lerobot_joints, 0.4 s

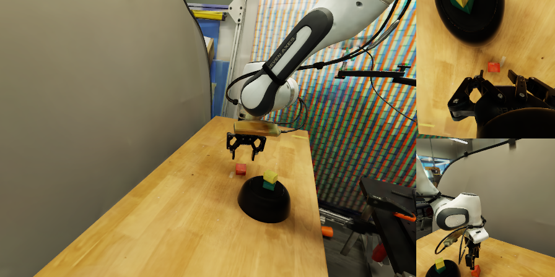R joints -4 43 -11 -107 15 149 41, 612 -149 73, 2 2 -100, 91 41 2, 66. Camera 459 462 463, 40 -80 -45, -89 -46 3
{"j1.pos": -3.5, "j2.pos": 42.6, "j3.pos": -10.6, "j4.pos": -107.3, "j5.pos": 14.7, "j6.pos": 149.3, "j7.pos": 41.3, "grip.pos": 80}

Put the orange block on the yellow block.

{"j1.pos": -1.7, "j2.pos": 43.9, "j3.pos": -12.6, "j4.pos": -105.3, "j5.pos": 14.4, "j6.pos": 147.6, "j7.pos": 43.4, "grip.pos": 80}
